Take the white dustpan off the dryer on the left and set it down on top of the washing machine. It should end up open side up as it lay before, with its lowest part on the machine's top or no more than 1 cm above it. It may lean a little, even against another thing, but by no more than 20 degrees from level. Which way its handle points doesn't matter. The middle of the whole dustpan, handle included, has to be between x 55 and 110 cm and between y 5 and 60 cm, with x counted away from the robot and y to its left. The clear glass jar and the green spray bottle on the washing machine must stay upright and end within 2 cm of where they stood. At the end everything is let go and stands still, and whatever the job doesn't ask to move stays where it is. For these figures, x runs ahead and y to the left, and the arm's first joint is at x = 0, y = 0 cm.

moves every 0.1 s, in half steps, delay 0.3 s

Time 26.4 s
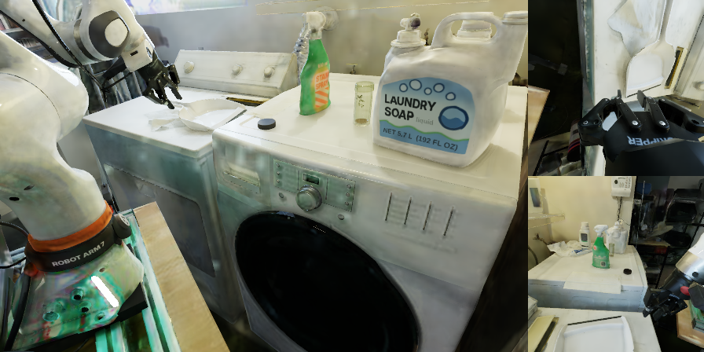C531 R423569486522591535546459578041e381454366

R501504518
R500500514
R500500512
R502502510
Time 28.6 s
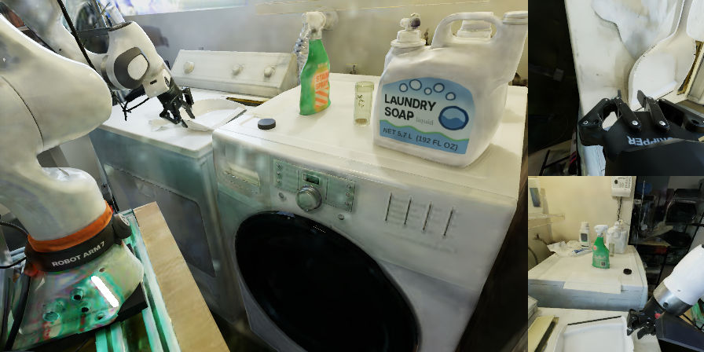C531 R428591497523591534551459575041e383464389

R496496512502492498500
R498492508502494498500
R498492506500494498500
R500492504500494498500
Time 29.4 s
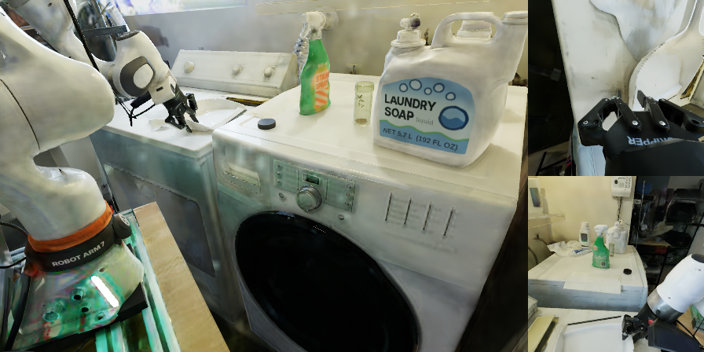C531 R429594499522591535549458576041e384467393

hold
hold
hold
R496500498
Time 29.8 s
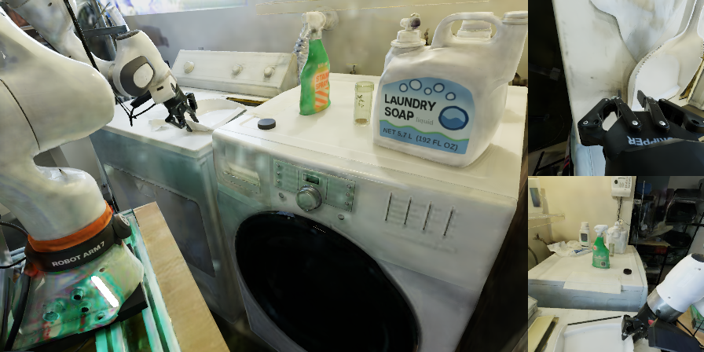C531 R429594500522591535548458577041e384467393

R496500498
R496500496
R498500496
R498500496
R500502496
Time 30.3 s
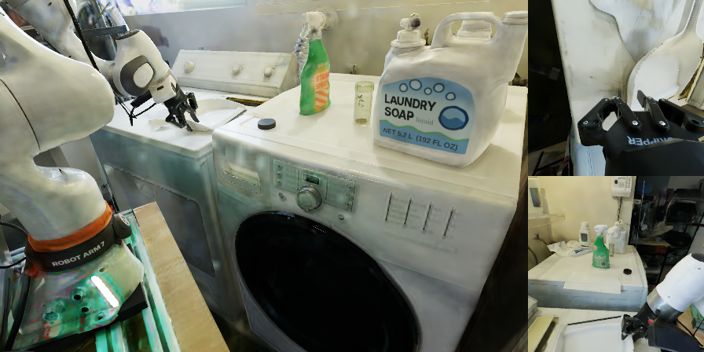C531 R429594500523591535548458577041e384467393

R500502496
R500502496
R500502496
hold
hold
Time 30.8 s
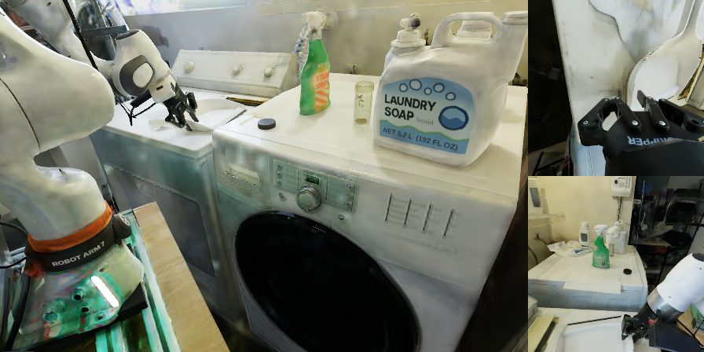C531 R429594500523591535548458577041e383467393

R498500500500500500460
R498500500500500500460
R498500500500500500463
R500500500500500500473
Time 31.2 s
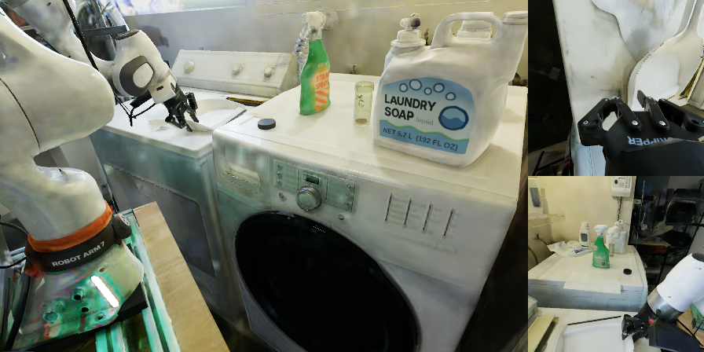C531 R429594499523591535548458577039e383467393

R500500500500500500483
R500500500500500500493
hold
hold
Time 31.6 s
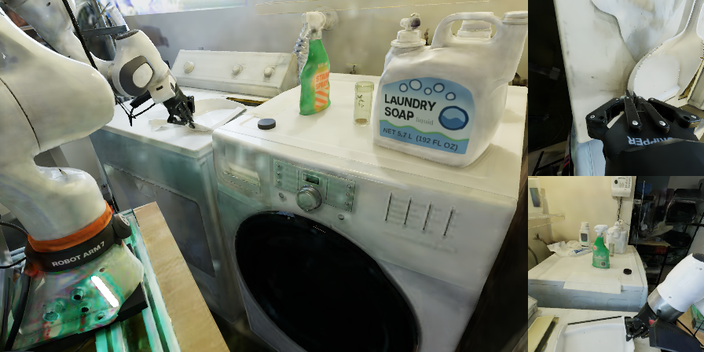C531 R429594500523591535548458577006e383467393

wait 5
R500484500
R500468500
R500434500
R498406502
R496374500
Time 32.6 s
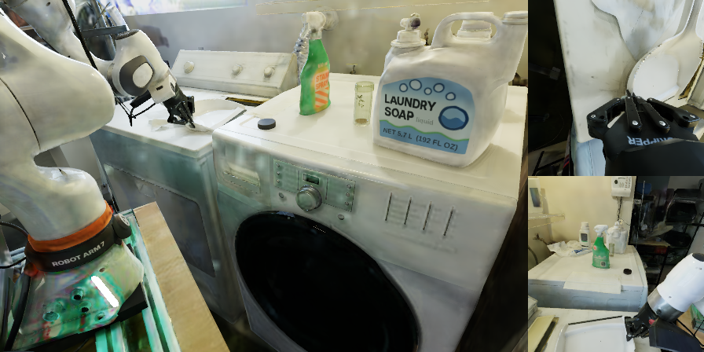C531 R429593499523591535548458577004e383466392

R494356496
R494364494
R494378492
R498424492
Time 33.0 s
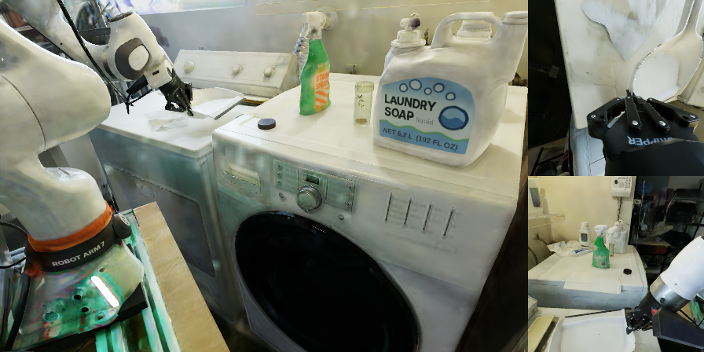C531 R430577501524590535547457577004e381462384

R500460494
R502486498
R504494500
R506494502
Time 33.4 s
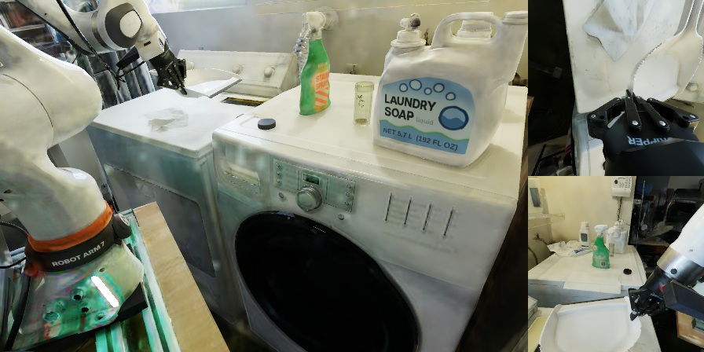C531 R428563500522591536548458577004e381457376

R504492504
R504490506
R502492506
R500492506
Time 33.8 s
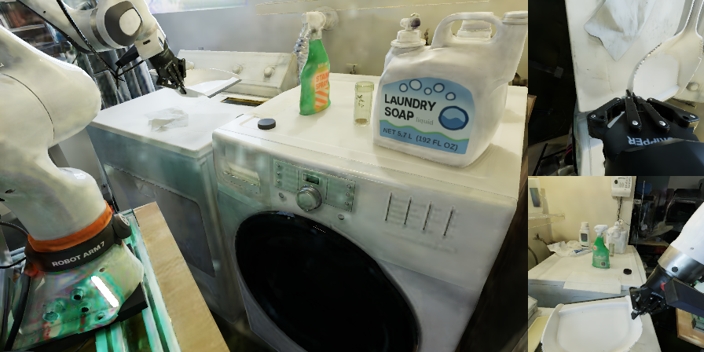C531 R429563499522591535548459577004e382456375

R500494506
R498494506
R498496504
hold
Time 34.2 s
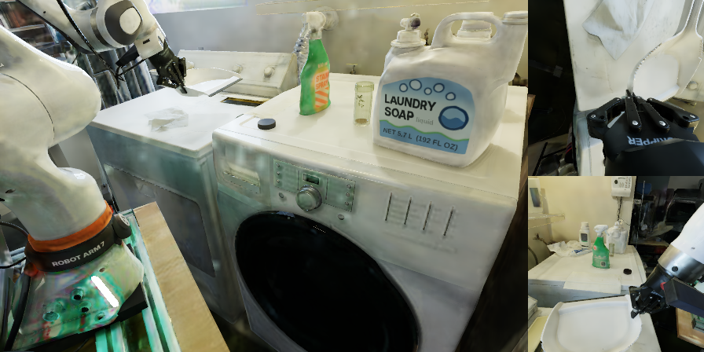C531 R429563499523591535548458577004e382456375

hold
hold
hold
R520498507500502500496
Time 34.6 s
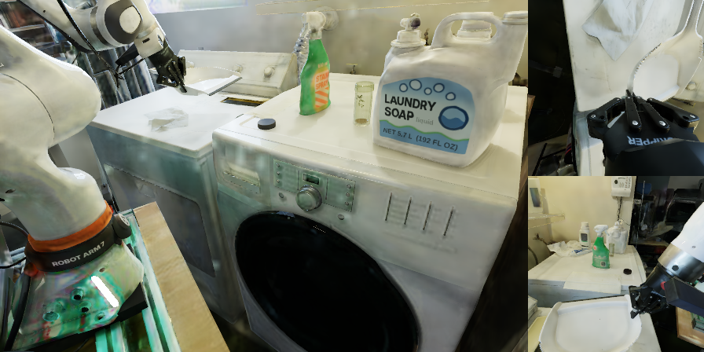C531 R429562500523591535548458577004e383456376

R538496511500504500496
R579490525500510500496
R615486536500516500496
R647484543498522500496
R663486547498526500496
R671488548496528500496
R670496550496532498496
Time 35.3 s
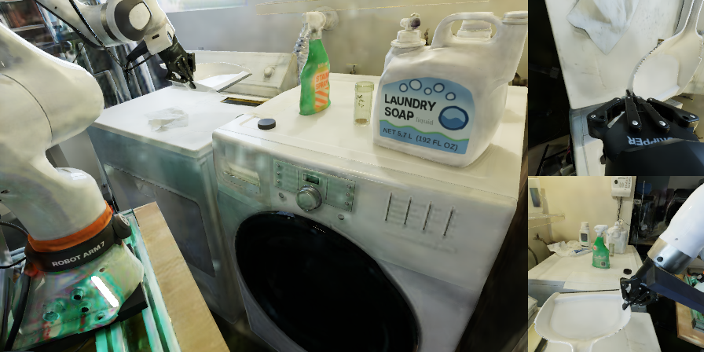C531 R439559502525590535553457573004e385457379

R667504547494534498496
R667510547494536498496
R667518545494536498496
R669522545496538498496
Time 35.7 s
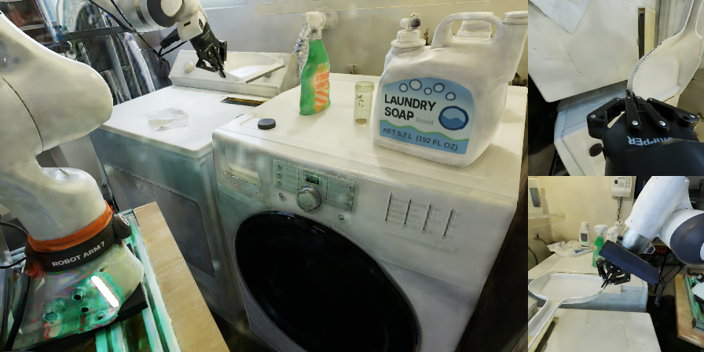C531 R466554507529590532565457563004e392460389

R671528542496538500496
R673530540496536500496
R673540538496532502496
R673548538496528502496
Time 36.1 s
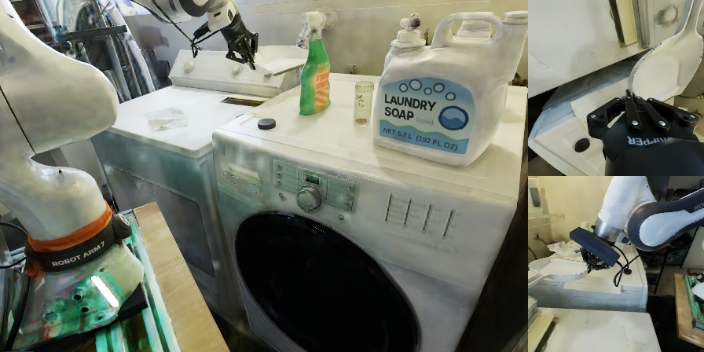C531 R491551511535590525575457550004e398469402

R651578535496520502496
R629606532496512504496
R581624529496506504496
R543630525
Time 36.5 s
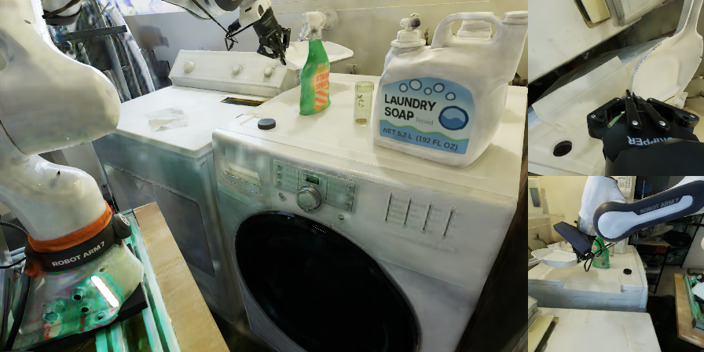C531 R517551514540590519582456538004e410480414

R515610521
R503586518
R501560516
R506542510504500504496
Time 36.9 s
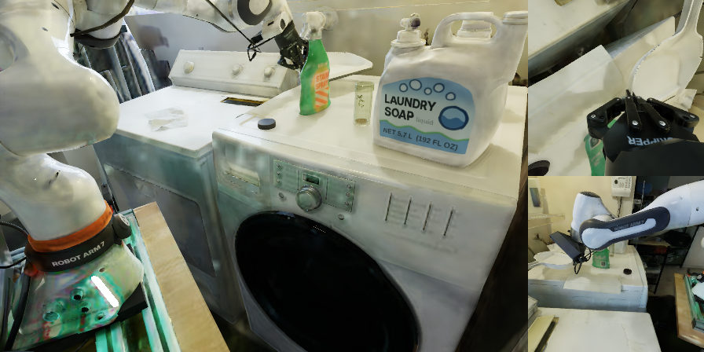C531 R530565515540590515583457535004e421491420

R508534508504500506496
R508532504504500506496
R508532504504500506496
R506534502504500506496
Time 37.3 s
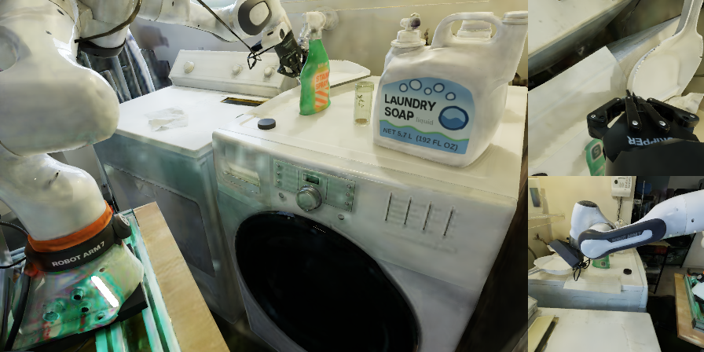C531 R530568517541590514583457536004e421495422

R508530502
R506522502
R504512504
R500502504
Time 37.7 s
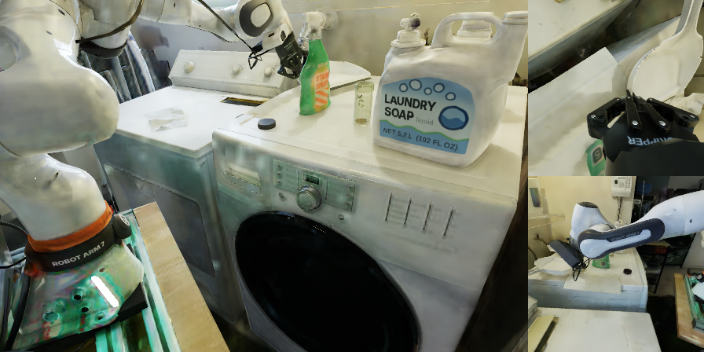C531 R530571517539591516584458534004e422496422

hold
hold
hold
hold
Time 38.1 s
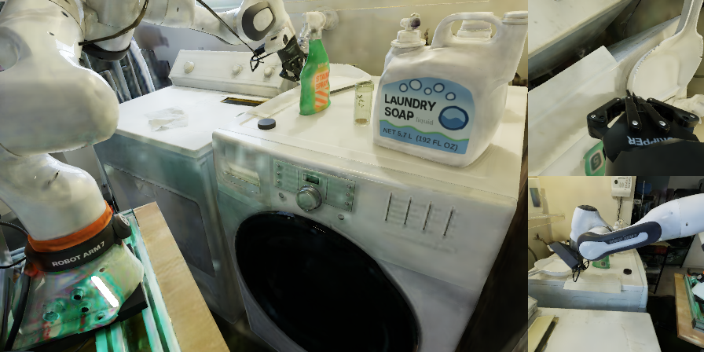C531 R531572518539591516584458535004e423497422

hold
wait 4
R498500498500500500540
R498498496500500500540
R494488496500500500540
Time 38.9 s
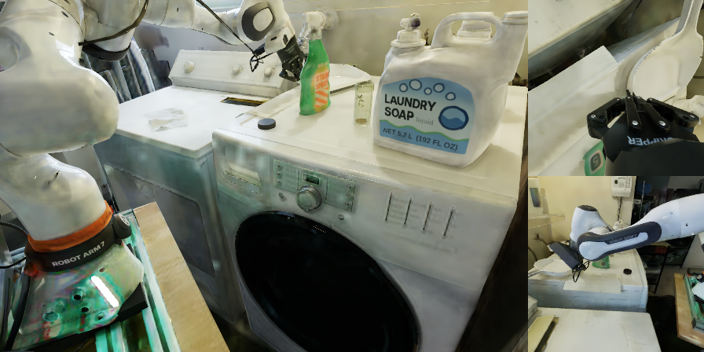C531 R531572518539591516584458535004e423497422

R490480494500500500540
R478452489500500500540
R467426483500500500540
R449398474498500502540
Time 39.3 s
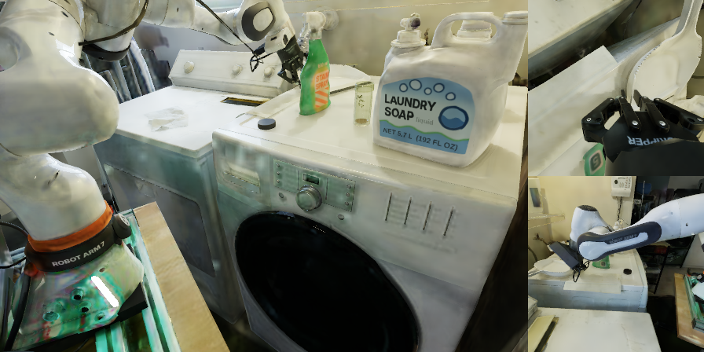C531 R531572518539591516584458535035e422496422

R437384466498502504534
R435388460496502506525
R441398456496502506515
R457436459494502504506
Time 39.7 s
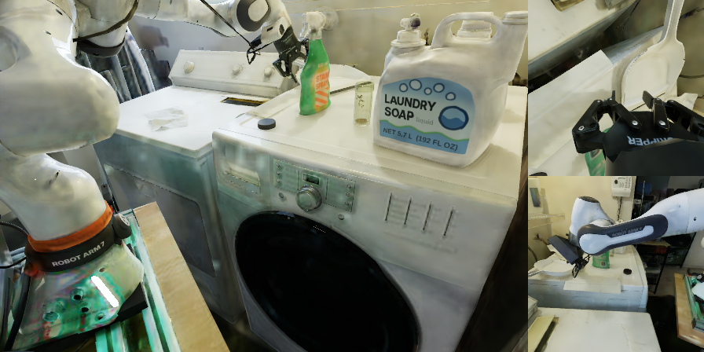C531 R528563518541590518583456535068e419493421

R475468463494502504500
R487494468494502502500
R493502472494502502500
R495502476494502500500
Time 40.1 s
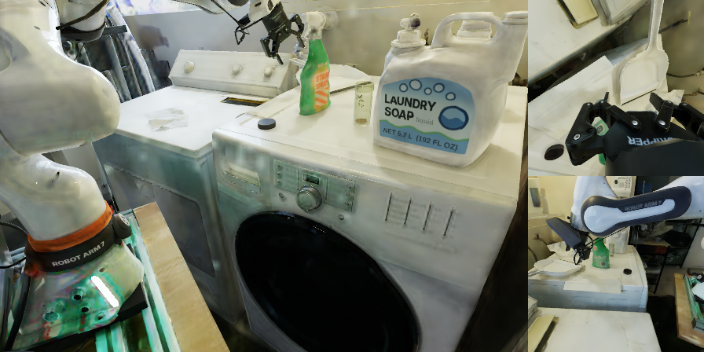C531 R521548517539590519583456535088e413485417

R493498480494502500500
R493494484
R492494490
R494494494
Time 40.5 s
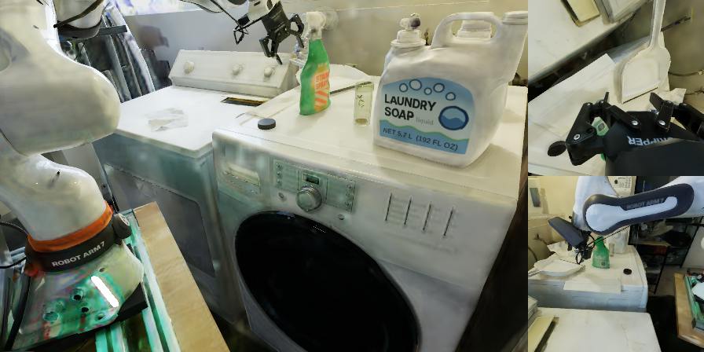C531 R521548515539590518583457535088e413484417

R498496496
hold
hold
hold
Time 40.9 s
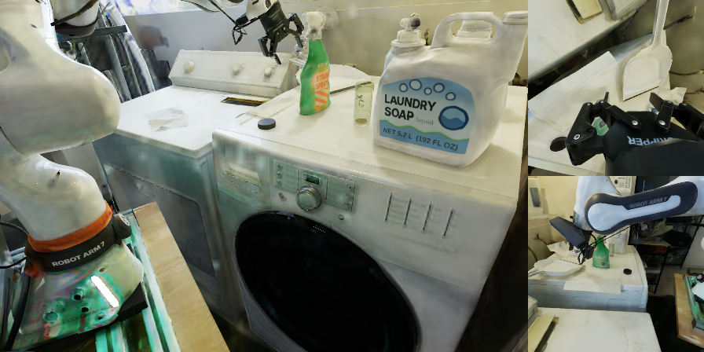C531 R520547513539591516583458536088e412483416

hold
hold
hold
hold
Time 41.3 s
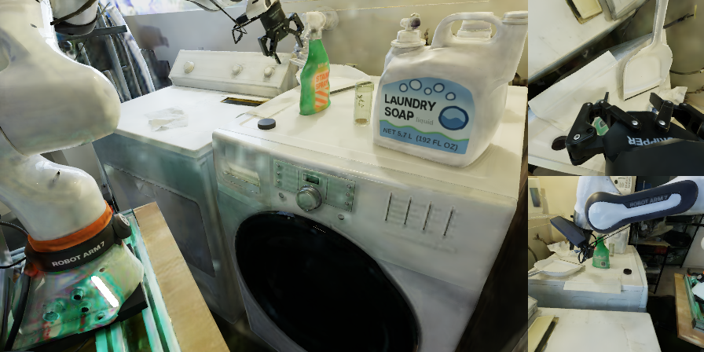C531 R520547513539591516584458535088e412483416

hold
hold
hold
hold
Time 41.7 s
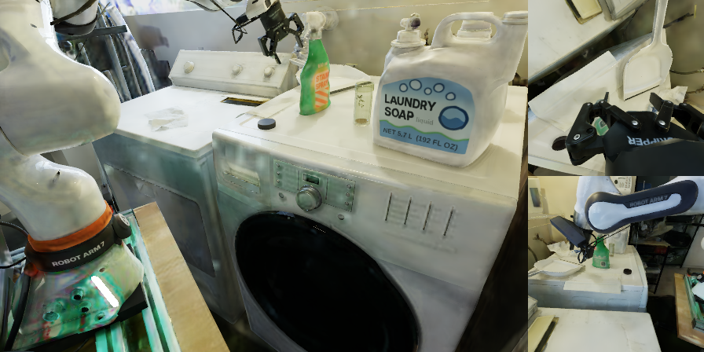C531 R520547513539591516584458535088e412483416

hold
hold
hold
hold
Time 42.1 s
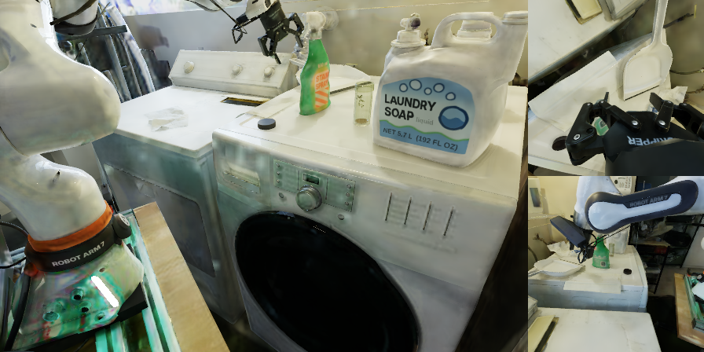C531 R520547513539591516584458535088e412483416

hold
hold
hold
hold
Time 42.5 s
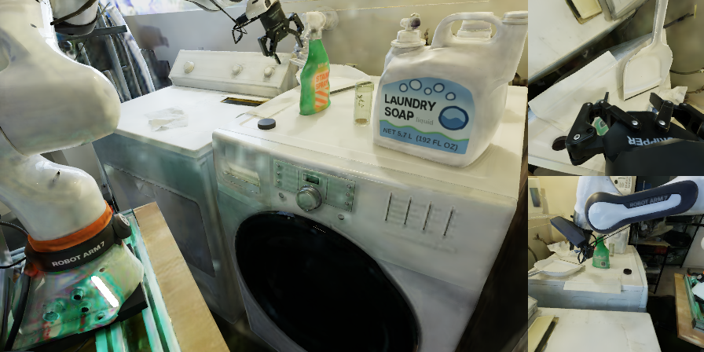C531 R520547513539591516584458535088e412483416

done
